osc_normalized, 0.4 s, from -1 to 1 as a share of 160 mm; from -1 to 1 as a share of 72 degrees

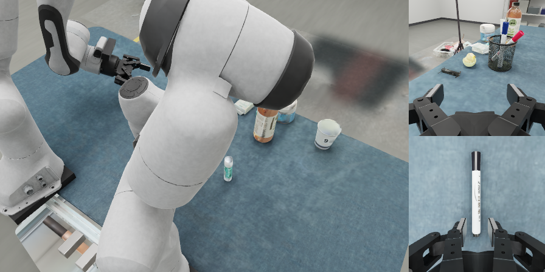R 244 -29 64, 16 3 -99, 15 -99 -1, 30. L 462 233 106, 52 -78 -34, -83 -56 0, 85. Camera -171 -520 889, 52 40 -75, 61 -79 0

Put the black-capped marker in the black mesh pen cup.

[0.012, 0.005, -0.075, 0.000, -0.016, 0.005, 0.29, 0.000, 0.000, 0.000, 0.000, 0.000, 0.000, -1.00]
